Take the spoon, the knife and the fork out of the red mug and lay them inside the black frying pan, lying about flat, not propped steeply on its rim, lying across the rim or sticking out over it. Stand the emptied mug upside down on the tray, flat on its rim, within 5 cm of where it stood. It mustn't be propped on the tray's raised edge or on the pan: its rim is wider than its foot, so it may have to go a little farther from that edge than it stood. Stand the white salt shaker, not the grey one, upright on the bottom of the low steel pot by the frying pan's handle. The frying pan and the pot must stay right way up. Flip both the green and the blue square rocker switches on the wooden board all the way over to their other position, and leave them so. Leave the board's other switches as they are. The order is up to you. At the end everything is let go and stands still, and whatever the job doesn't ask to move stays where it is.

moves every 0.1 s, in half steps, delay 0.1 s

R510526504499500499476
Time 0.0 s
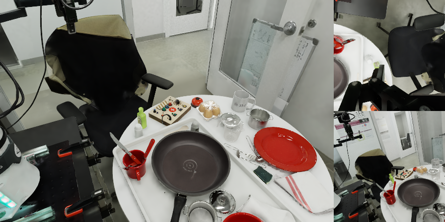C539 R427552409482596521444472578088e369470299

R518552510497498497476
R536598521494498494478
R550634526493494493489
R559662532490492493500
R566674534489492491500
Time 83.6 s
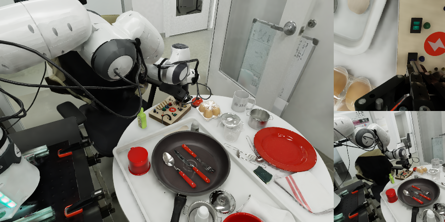C539 R519675471506599509420500559000e457552381

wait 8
R500506497
R500512497
R500516497
R501518499
R506516500
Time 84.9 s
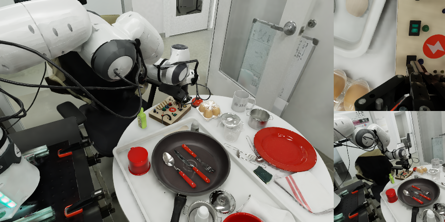C539 R518676471506599508420500559000e457553381

R507514502
R510510504
R511510506
R511510506
R511510506
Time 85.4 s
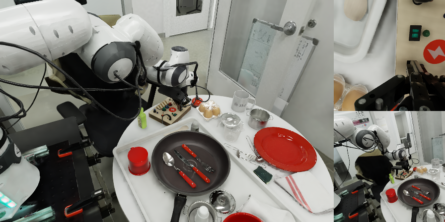C539 R518678470505600508420499559000e457554381

R510510507
R510506507
R511504509
R510504507
R510504507
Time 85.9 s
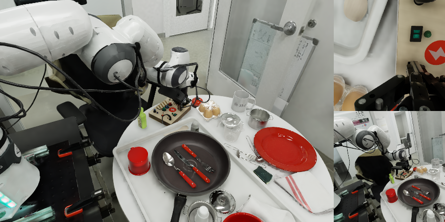C539 R518679470505600508420499559000e457555381

R507506507
R503506506
R501506504
R499506501
R499504499
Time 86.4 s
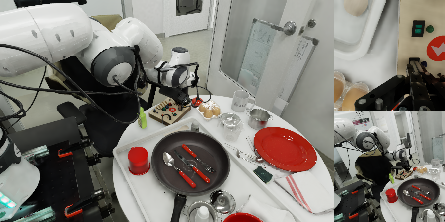C539 R519679471506599509420500559000e456557381

R497502497
R497502497
R497502497
R499502496
R499502496
R497502497
R497502497
R497502497
R497502497
R497486497
R497472497
R499452499
R499434499
R501422499
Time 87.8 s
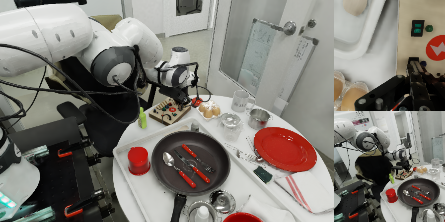C539 R519678472506599509419500559000e456556381

R501416496
R500432492
R496450487
R495466486
R495474486
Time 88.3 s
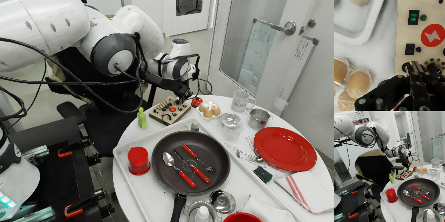C539 R520670473507599509419500558000e457549381

R495476489
R496474490
R496476490
R492484491
R485498493
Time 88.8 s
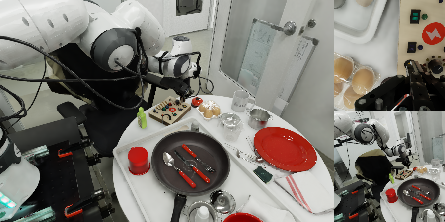C539 R521667472507599509420500560000e458546381

R485508495
R489512500
R494510503
R501504504
R504502504
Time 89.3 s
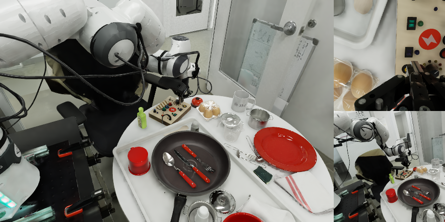C539 R519667471506599508420500560000e458543380

R506500506
R504500504
R504500504
R504500504
R504502504
R504502504
R503502503
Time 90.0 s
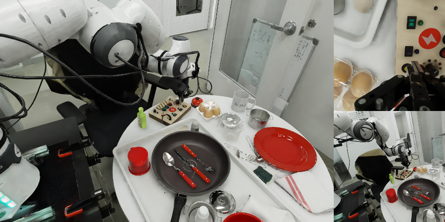C539 R519667471506599509419500559000e458543380

R503504503
R501504501
R501506501
R500504500
hold
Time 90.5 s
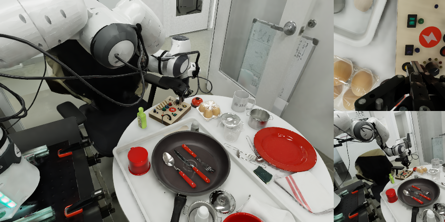C539 R519667472506599509420500560000e458544380

hold
hold
hold
hold
R499476499499498501540
R499450499499498501540
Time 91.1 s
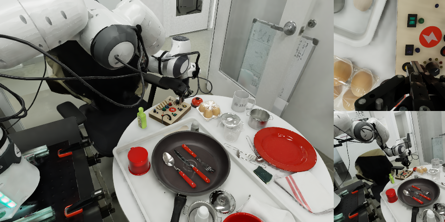C539 R520667472506599509420500560001e458543380

R490408493499498501540
R482370484497498500540
R455348465496498501540
R430340445494500503540
R417354430491500503540
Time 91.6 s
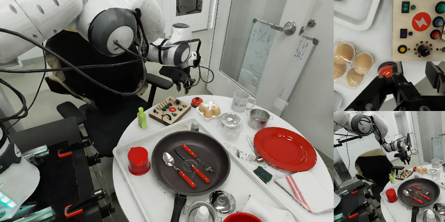C539 R520652476508599512419499559045e458533379

R412370420491500503538
R422400422491500503529
R434424428494500503520
R453454440496500501510
R467474451
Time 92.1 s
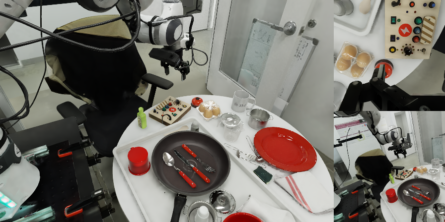C539 R510632470507599509419500559087e456510374

R478488463
R484492471
R488492476
R488494479
R486498480
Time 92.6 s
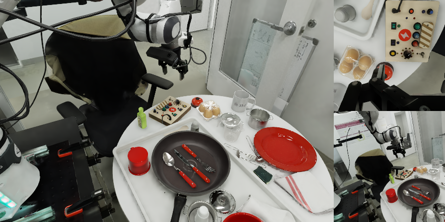C539 R508630467507599509419500559087e455506372

R488502487
R490504493
R496506499
R500504503
R503504503
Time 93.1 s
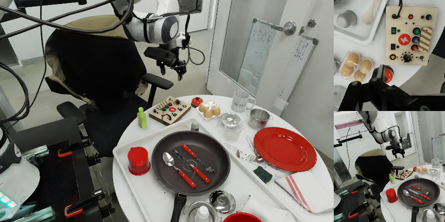C539 R506629464506599509419500559087e454503371

R504502504
R504502504
R504502504
R503502506
R503502506
R503502506
R503502506
R503502506
R503502506
R501502504
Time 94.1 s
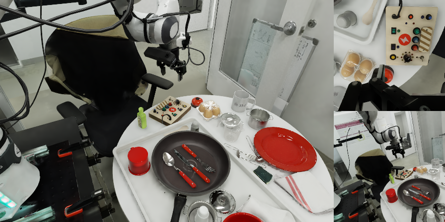C539 R506629464507599509419500559087e454503371

R503502503
R501504501
R501504501
R500504500
hold
hold
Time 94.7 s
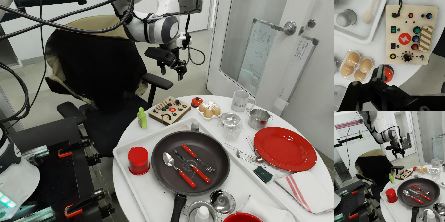C539 R506629465507599509419500559087e454503371

hold
hold
hold
hold
hold
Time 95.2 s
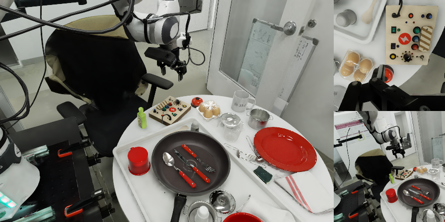C539 R506630465507599509419500559087e454504371

done
